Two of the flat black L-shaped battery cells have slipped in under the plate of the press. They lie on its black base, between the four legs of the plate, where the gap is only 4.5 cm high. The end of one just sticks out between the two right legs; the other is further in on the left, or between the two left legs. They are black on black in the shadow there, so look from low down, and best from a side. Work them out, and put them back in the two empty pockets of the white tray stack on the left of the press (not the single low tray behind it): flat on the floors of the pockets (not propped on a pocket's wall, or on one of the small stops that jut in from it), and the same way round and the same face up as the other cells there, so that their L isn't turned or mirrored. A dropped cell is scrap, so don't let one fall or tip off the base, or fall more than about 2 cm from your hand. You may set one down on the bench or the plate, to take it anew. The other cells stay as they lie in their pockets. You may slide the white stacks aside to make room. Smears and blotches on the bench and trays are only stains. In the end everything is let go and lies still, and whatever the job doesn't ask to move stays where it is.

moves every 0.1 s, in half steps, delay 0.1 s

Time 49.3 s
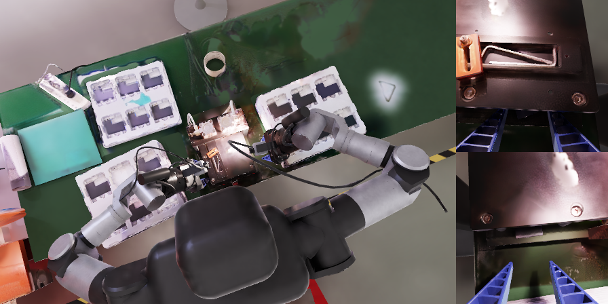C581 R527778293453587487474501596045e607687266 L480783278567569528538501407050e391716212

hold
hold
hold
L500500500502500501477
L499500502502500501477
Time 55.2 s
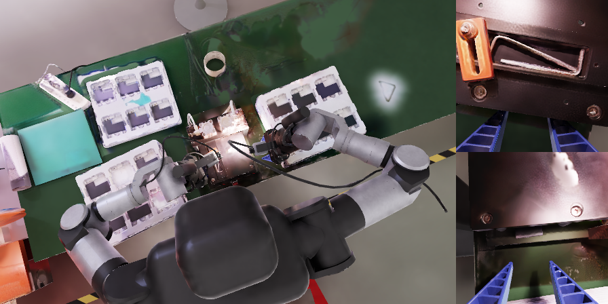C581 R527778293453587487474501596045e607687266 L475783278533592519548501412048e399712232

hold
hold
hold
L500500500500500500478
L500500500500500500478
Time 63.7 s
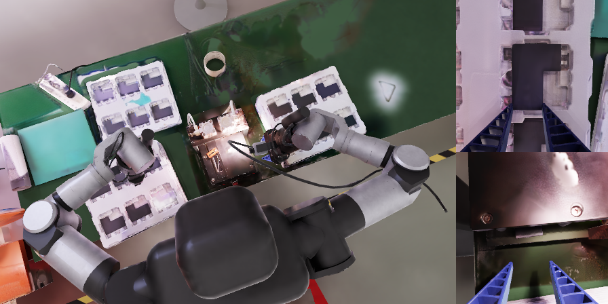C581 R527778293453587487474501596045e607687266 L410770274467593483455501589038e389687238

L497506501
L498510499
L500500500
hold
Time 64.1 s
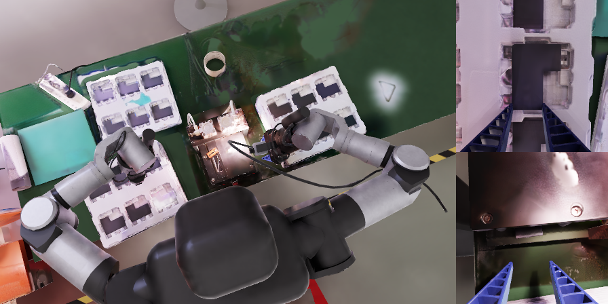C581 R527778293453587487474501596045e607687266 L410770274466592483455500589038e389684239

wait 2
L499496497
L497492497
L496494499
Le499488502
Le501488504
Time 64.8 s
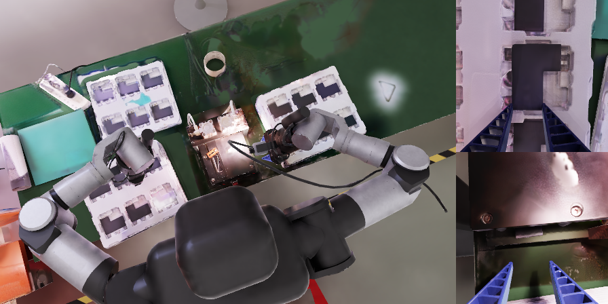C581 R527778293453587487474501596045e607687266 L410769273466593482455500589038e389683239

hold
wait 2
L502502501
L504504501
L504508501
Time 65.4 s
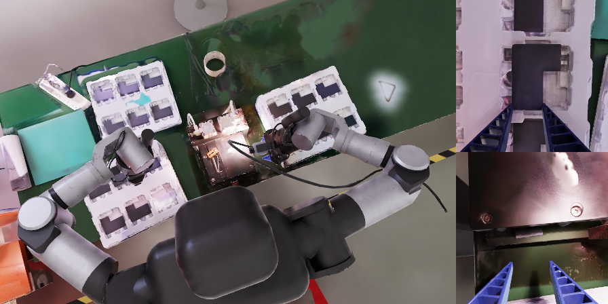C581 R527778293453587487474501596045e607687266 L410769273466592483455500589038e389682240

L502510501
L498512499e504486508
L500500500
L500500500
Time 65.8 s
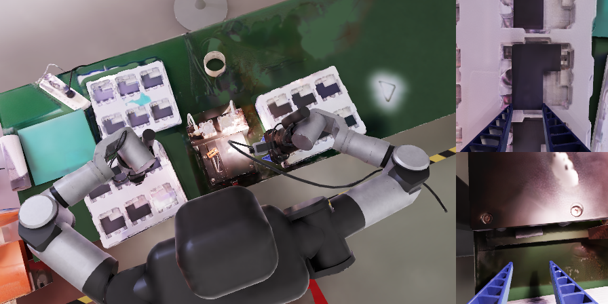C581 R527778293453587487474501596045e607687266 L410770274466592483455500589038e390681240

L500500500
hold
L499496497
L497492497
L498494499
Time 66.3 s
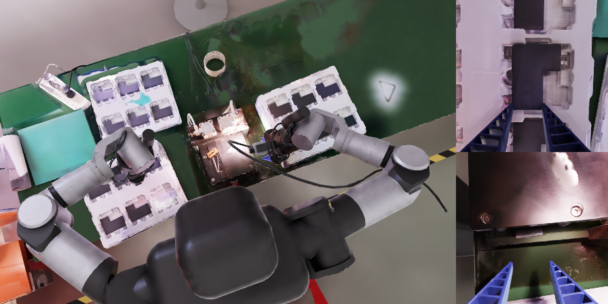C581 R527778293453587487474501596045e607687266 L410769273466592483455500589038e390680240

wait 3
L501502503
L501506503
L501508503
L500510500
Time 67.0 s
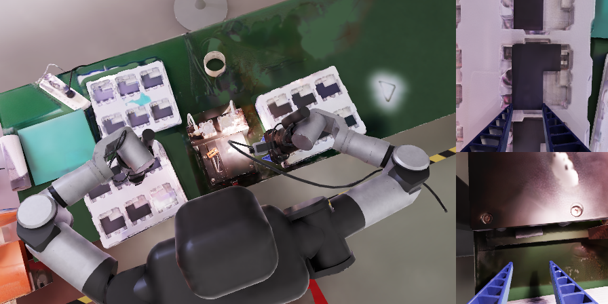C581 R527778293453587487474501596045e607687266 L410769274466593483455500589038e390680241

L501512498
L499512497e502492505
L500500500
L500500500
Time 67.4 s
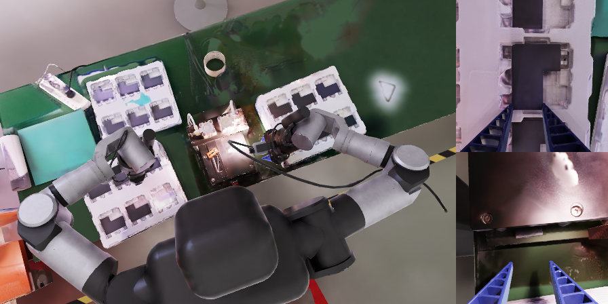C581 R527778293453587487474501596045e607687266 L410770274466592483455500589038e390679241

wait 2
L497502497
L495502496
L495502496
hold
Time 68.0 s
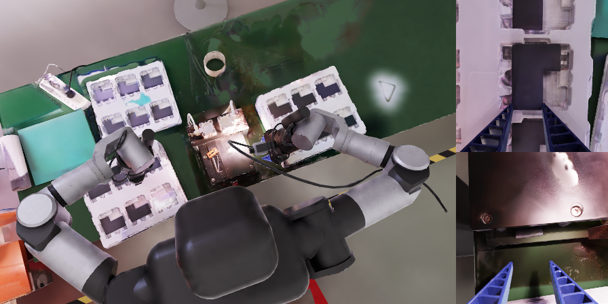C581 R527778293453587487474501596045e607687266 L410770274466592483455500589038e390679241

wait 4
L500502500
L500506500
L500508500
L500508500
L500508500
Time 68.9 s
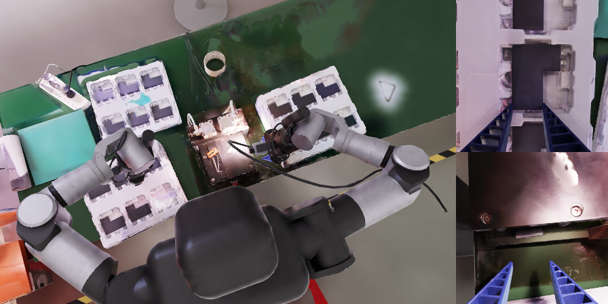C581 R527778293453587487474501596045e607687266 L410771273466592483455500589038e390679241

L500508500
L500508500
L500508500
L500510500
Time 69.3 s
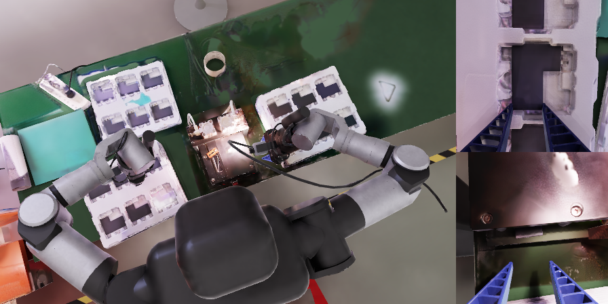C581 R527778293453587487474501596045e607687266 L409772273466592483455500589038e390680241

L500500500
L500500500
L500500500
L501498498
L501496498
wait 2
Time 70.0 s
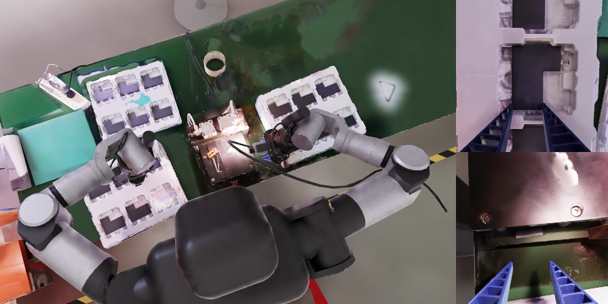C581 R527778293453587487474501596045e607687266 L410772273466593483455500589038e390680241

hold
L500498500500500500514
L500498500500500500507
L501498503
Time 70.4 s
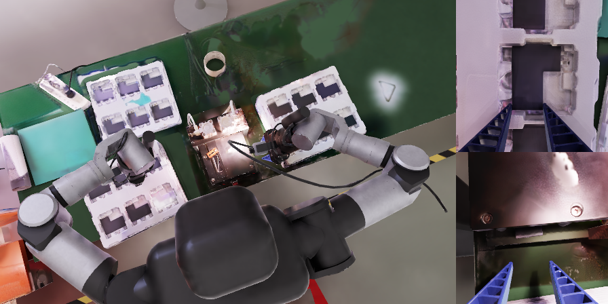C581 R527778293453587487474501596045e607687266 L409772273466592483455500589046e390680241

hold
L502480501
L500462500
L499448504502504501500
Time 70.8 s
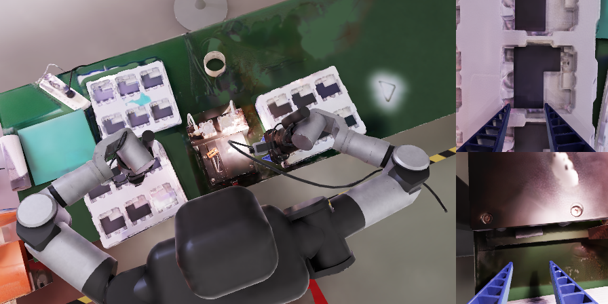C581 R527778293453587487474501596045e607687266 L410768273466592482455501589044e389677240

L499444504502508501500
L497434503500514500500
L494426504500518500500
L496454505502512501500e496460492
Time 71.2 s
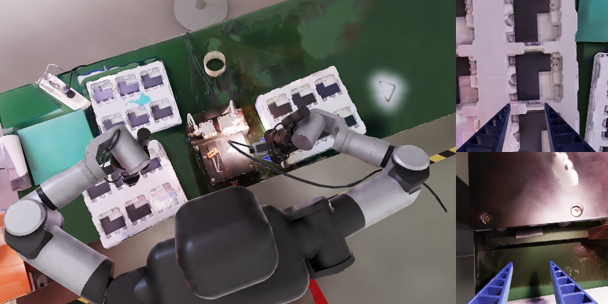C581 R527778293453587487474501596045e607687266 L409755273464592485463501593044e388671239

L499488502e501478498
hold
hold
hold
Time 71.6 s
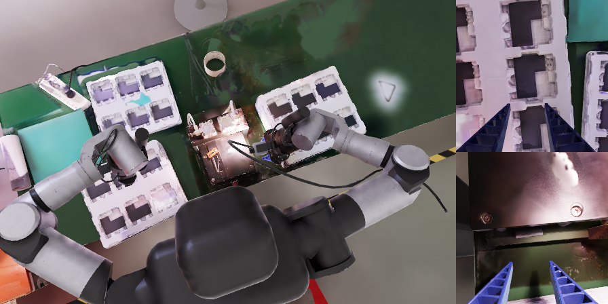C581 R527778293453587487474501596045e606687266 L408753273464592487465500594044e388667238

hold
R494502498501498498500
R489504496501496496500
R488502493501496496500
R489502494501496496500
R488504493501494496500
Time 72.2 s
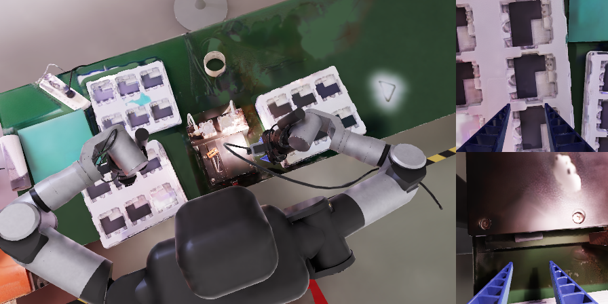C581 R525778292456589487472500596045e605689267 L408753273464592487465500594044e388667238

R489504494
R489502494501496496500
R489504494502496494500
R488502493
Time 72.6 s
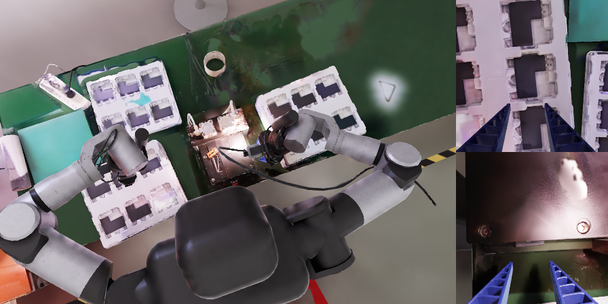C581 R523779292459590487469500595045e603691269 L408753273464592487465500594044e388667238

R489504494501496496500
R489504494501494496500
R488502493501494498500
R491504497501496496500
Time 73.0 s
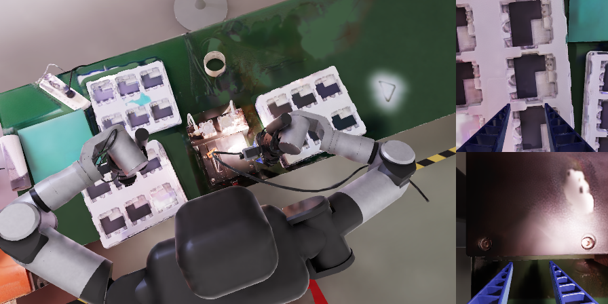C581 R521780291461591486466500594045e601694270 L408753273464592487465500594044e388667238

R488504493502496494500
R489502494
R489504494499496497500
R491508495499496496500
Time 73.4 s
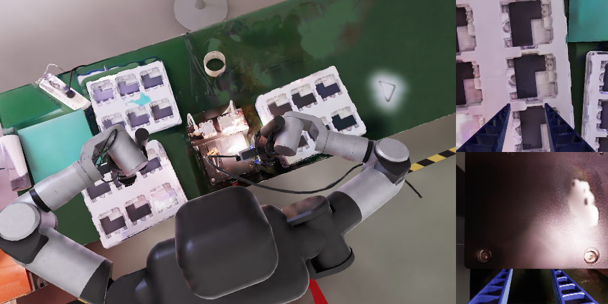C581 R519781290464592486464500593045e599696272 L408753273464592487465500594044e388667238

R494508498
R496508499
R500510500
R501508498
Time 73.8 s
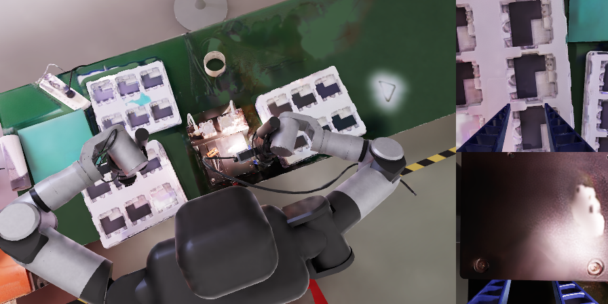C581 R518782290465593486463500593045e598698273 L408753273464592487465500594044e388667238

R502508501
R500508500
R501506498
R500500500
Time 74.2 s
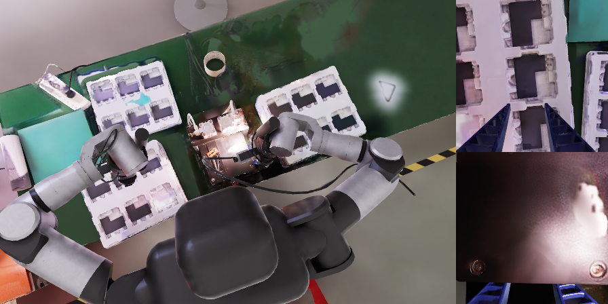C581 R518783290465593486463500593045e598698273 L408753273464592487465500594044e388667238

hold
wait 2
R500500500500500500481
R500500500500500500481
R500500500500500500489 L477494498499516502500
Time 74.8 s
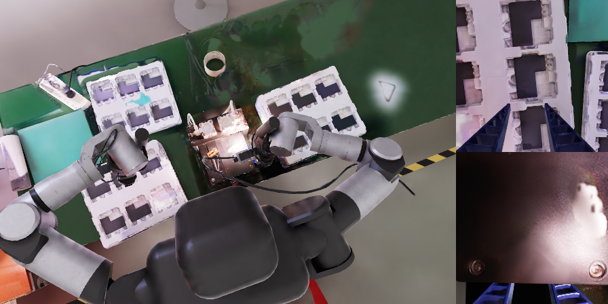C581 R518783290465593486463500593037e598698273 L408753273464592487465500594044e387667237

R500500500500500500490 L455488496499530504500
R506498502500500500490 L446486495501534504500e476470460
R514498503 L448486496501536504500e478470456
R528492506503506499490 L444486495501536504500
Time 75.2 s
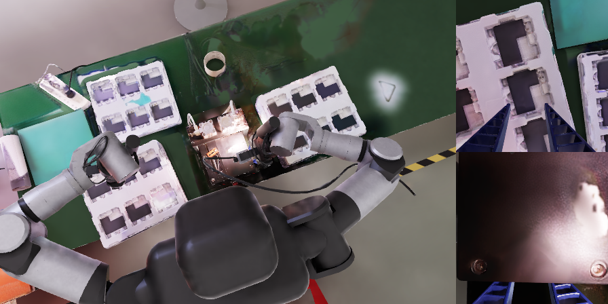C581 R519783290466593485463501593037e599697272 L398751273459591496489499599044e383663230

R536488507503512497490 L447486494501536504500
R547478511505506493490 L448488492500536506500
R553470517504500489490 L450490492501536504500
R553466523505500487490 L448490492499534504500
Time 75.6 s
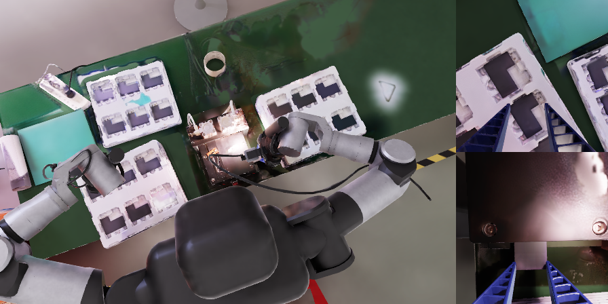C581 R529779292470595489467501595037e603690271 L387748272457590509516499599044e379659219

R549466522507500488490 L446488491498534506500
R538468518505500491490 L447488494501536504500
R528472510504500495490 L448488492501534504500
R517466506 L469494493501518504500
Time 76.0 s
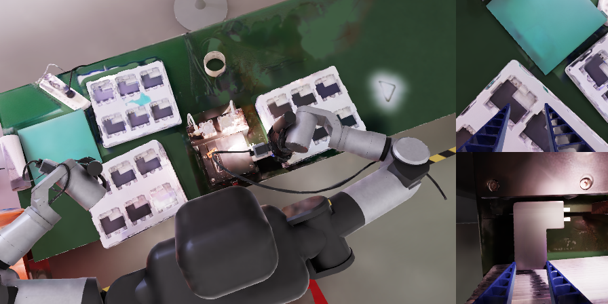C581 R537773295477597492468500595037e605681270 L376745271457588520542500591044e377656207

R507456505499498502490 L492500497
R496448505498498512490
R492442505498500518490
R469460493497500514490
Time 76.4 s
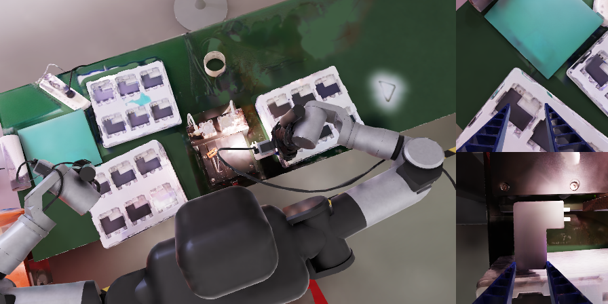C581 R537763294470595489467501594037e607674269 L375745271457588521543500590044e376655204

R445480482498500510490
R446490478498498510490
R451496478
R440500472500496500490
